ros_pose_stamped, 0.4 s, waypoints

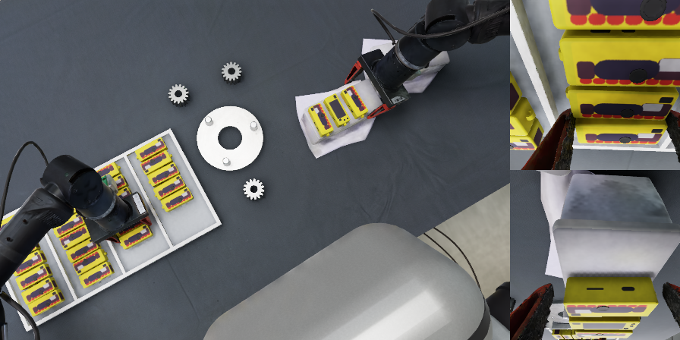R 348 -320 85, 2 41 -91, -100 7 1, 73. L 377 188 28, -31 3 -95, -7 -100 -1, 60. Camera 217 8 919, 15 -10 -98, -55 -84 0
right_pose: {position: {x: 0.3481, y: -0.3196, z: 0.0851}, orientation: {x: -0.666, y: 0.716, z: 0.146, w: 0.153}}
right_gripper: {position: 0.0733}
left_pose: {position: {x: 0.3769, y: 0.1883, z: 0.0276}, orientation: {x: -0.987, y: 0.032, z: 0.158, w: 0.008}}
left_gripper: {position: 0.0601}

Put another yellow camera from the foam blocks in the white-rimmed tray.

right_pose: {position: {x: 0.3487, y: -0.3194, z: 0.0845}, orientation: {x: -0.667, y: 0.715, z: 0.145, w: 0.153}}
right_gripper: {position: 0.0466}
left_pose: {position: {x: 0.3764, y: 0.1882, z: 0.0250}, orientation: {x: -0.987, y: 0.032, z: 0.157, w: 0.007}}
left_gripper: {position: 0.0734}
